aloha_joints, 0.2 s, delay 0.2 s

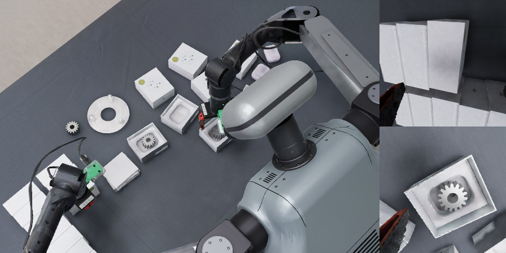R joints 25 154 -61 -9 -85 -57, 326 -83 90, -15 9 -98, 50 86 0, 91. L joints -33 114 -58 22 77 27, 419 374 145, 25 1 -97, -97 -6 -25, 91. Camera -81 399 1390, 32 -28 -90, -66 -75 0
[-0.575, 1.991, -1.010, 0.379, 1.347, 0.480, 1.00, 0.437, 2.693, -1.072, -0.164, -1.485, -1.002, 1.00]

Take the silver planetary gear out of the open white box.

[-0.575, 1.991, -1.010, 0.379, 1.347, 0.480, 1.00, 0.422, 2.694, -1.080, -0.180, -1.491, -1.007, 0.60]
